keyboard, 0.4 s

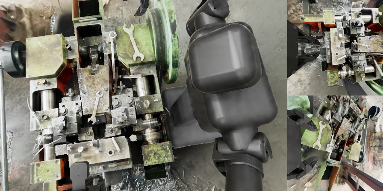R -68 757 595, -48 82 -32, -53 2 84, 94. L -182 776 -144, -1 98 19, 100 0 6, 26. Camera 913, 0 97 24, 100 0 0

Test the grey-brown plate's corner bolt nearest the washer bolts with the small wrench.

L> d6 r1 s5 i1
